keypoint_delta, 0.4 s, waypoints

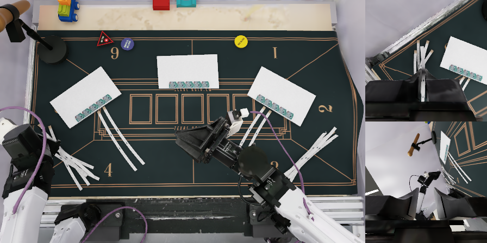R 5 587 34, -79 23 58, 0 93 -37, 45. L -424 739 22, -54 75 37, 55 -2 84, 8. Camera 813, 1 99 12, 100 -1 0

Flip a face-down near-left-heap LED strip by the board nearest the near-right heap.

R505508498494497493493496492 L500500500495499494504499508
